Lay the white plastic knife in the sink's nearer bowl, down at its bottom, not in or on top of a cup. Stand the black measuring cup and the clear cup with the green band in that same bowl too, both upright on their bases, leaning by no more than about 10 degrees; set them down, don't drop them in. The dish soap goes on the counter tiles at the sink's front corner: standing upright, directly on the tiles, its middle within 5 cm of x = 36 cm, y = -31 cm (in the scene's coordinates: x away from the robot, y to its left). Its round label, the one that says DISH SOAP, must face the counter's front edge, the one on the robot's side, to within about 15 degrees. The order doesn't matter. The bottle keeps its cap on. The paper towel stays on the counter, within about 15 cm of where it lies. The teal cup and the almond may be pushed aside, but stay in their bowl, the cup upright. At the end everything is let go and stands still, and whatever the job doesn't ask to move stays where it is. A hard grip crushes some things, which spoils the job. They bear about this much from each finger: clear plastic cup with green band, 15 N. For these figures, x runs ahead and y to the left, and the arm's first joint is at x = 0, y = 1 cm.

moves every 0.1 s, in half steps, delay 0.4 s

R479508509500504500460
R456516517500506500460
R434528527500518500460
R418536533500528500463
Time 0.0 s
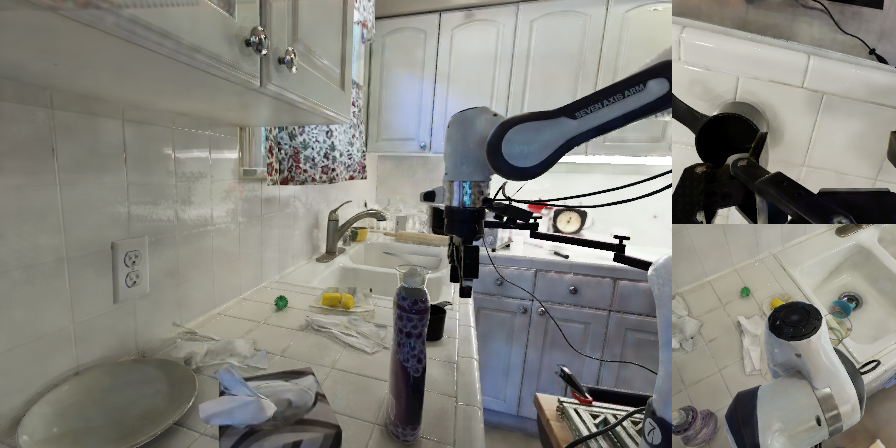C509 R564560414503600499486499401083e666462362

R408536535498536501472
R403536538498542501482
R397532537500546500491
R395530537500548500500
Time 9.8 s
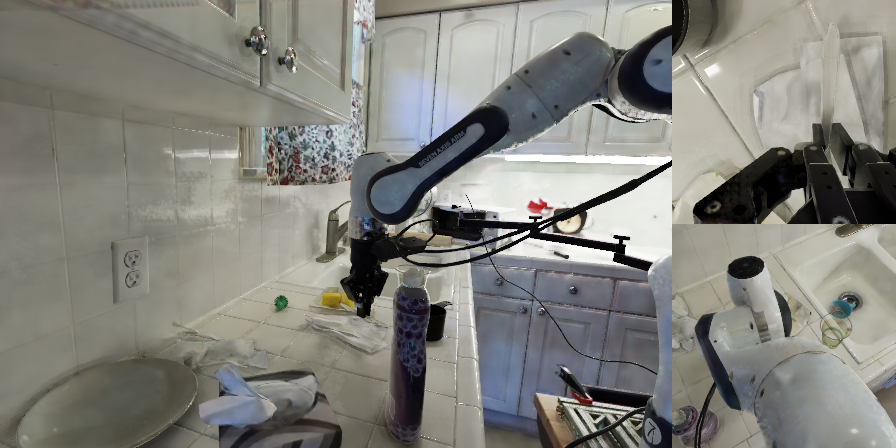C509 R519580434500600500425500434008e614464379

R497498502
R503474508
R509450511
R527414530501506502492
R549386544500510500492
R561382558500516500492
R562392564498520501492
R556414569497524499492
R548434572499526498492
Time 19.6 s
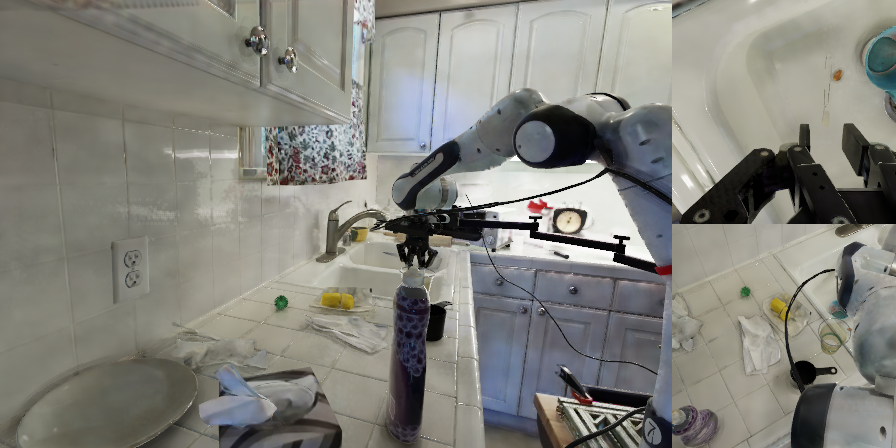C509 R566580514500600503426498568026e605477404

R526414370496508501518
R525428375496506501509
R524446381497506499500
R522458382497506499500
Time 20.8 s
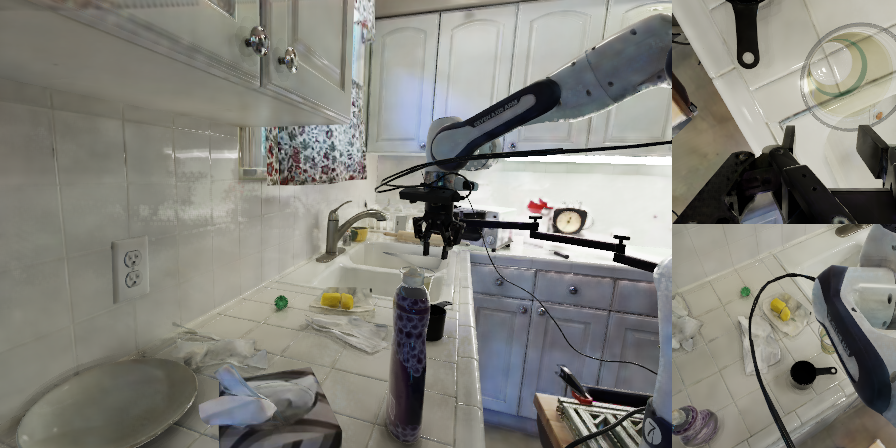C509 R568556471500600500429500571046e639459378

R504526449506504501500
R503526455506504501500
R503524457506504501500
R504514471506504501500
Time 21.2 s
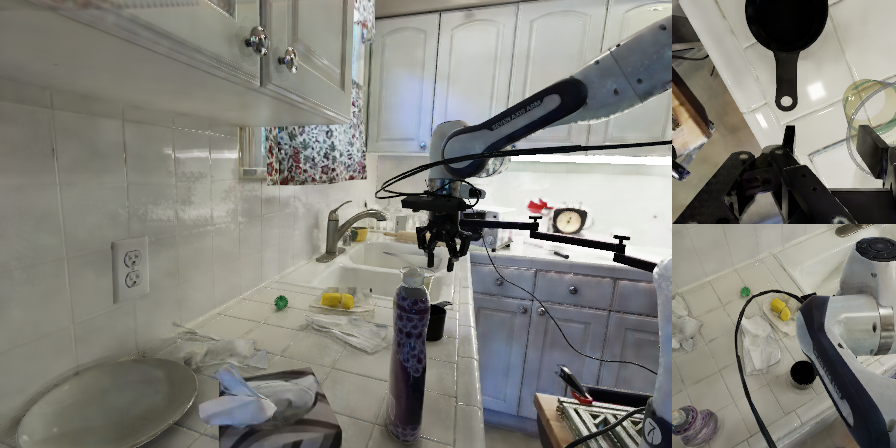C509 R568560458501600498430502571046e645459374

R506512477506504501500
R507510481506504501500
R505512482506504501500
R504512481504504499500
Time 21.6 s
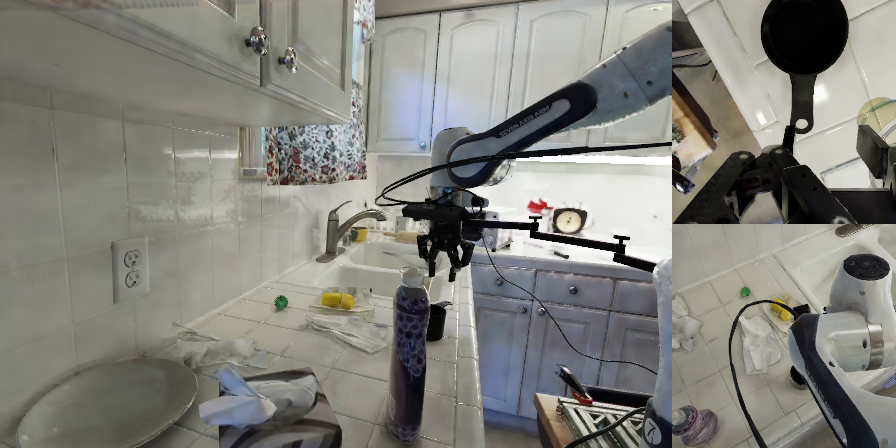C509 R567564452501600498430502571046e647459372

R502514482504504499500
R502514482504504499500
R503510486506504501500
R503506491506504501500
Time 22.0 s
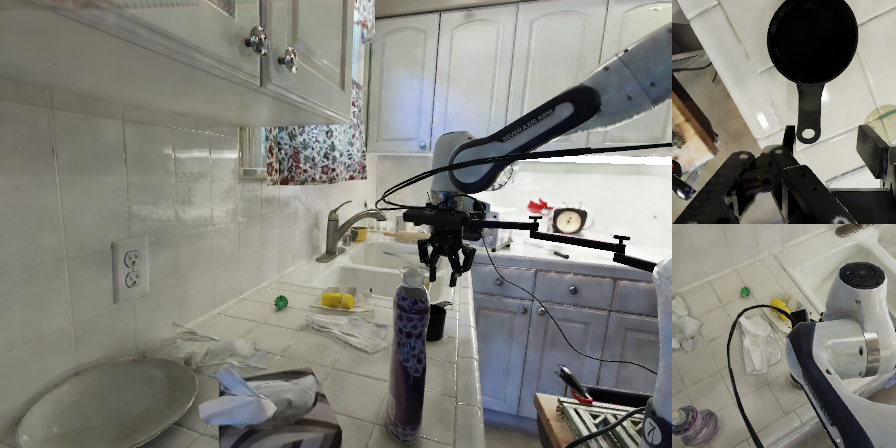C509 R567567450501600498430501571046e648459372

R504500492506504501500
R506498494504504499500
R506496494
R506496494
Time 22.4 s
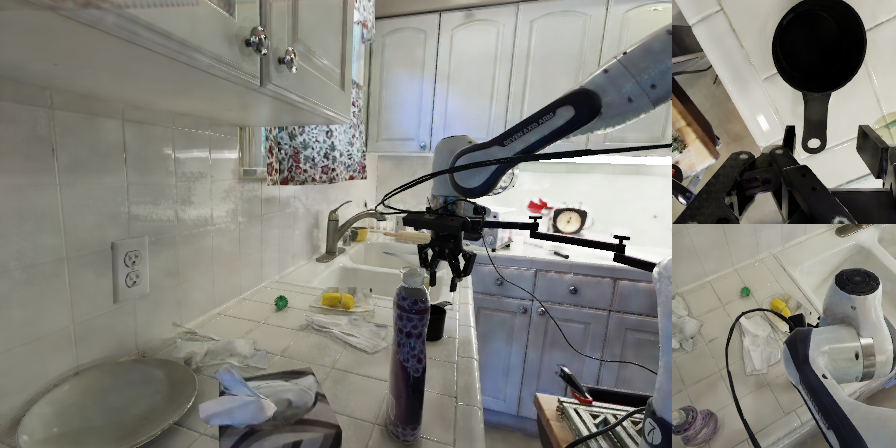C509 R567569449501600498430502571046e648459372

R503496493
R503498493
R502498496
hold
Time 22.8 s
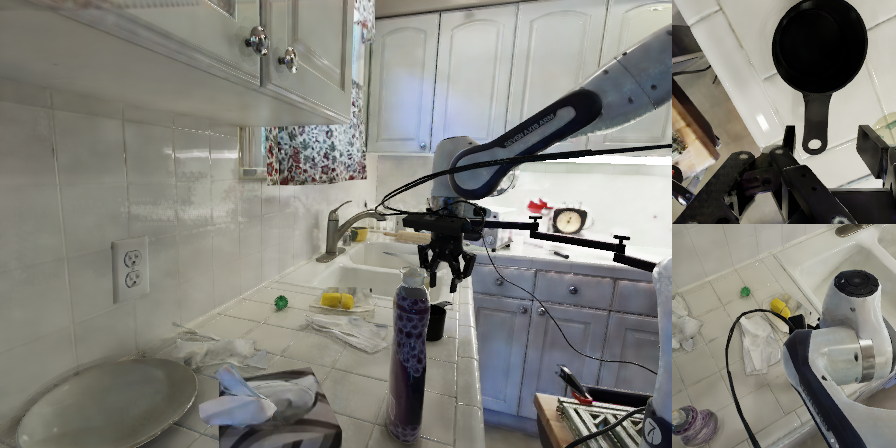C509 R567569449501600499430501572046e648459372

hold
hold
hold
hold
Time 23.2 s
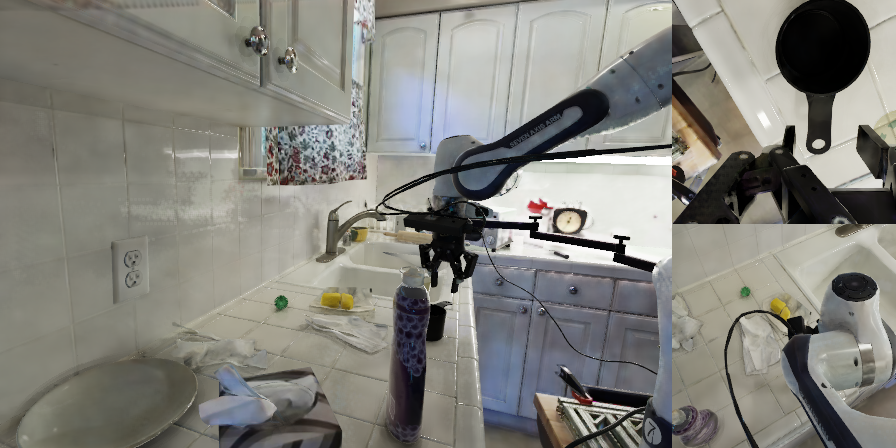C509 R568569448501600500431500573046e650459371

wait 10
R498520504
R496536505500496500500
R498556504
R500570500
R502566499
R501558497
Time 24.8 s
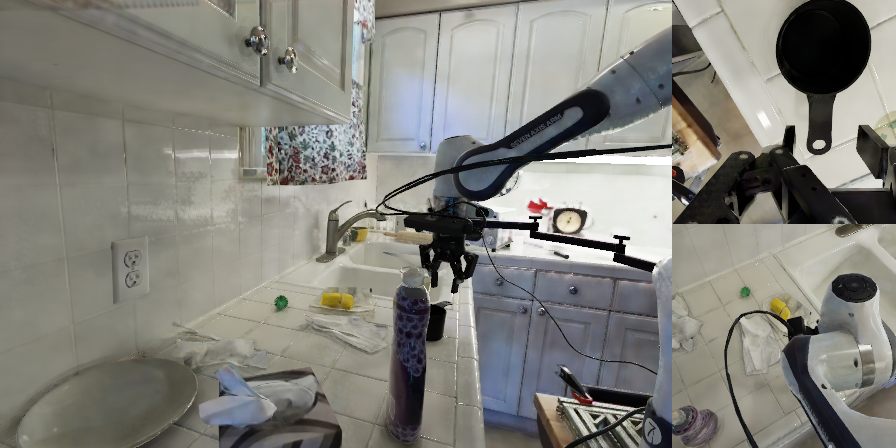C509 R568569448501600501431500573046e649459371

R499536498
R498516497
R497504495496498505460
R497500492496498505460
